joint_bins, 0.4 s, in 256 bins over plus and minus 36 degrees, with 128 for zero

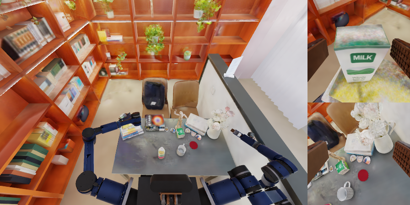R joints 86 -55 -154 -85 -122 -115, 321 -513 473, 78 1 -62, -33 -84 -43, 75. L joints 1 58 -77 137 -92 70, 636 402 226, 59 60 -54, 71 -71 0, 74. Camera -75 57 1256, 66 1 -75, 0 -100 -2

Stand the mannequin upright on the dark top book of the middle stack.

128 128 128 128 128 128 255 112 128 115 116 113 126 231
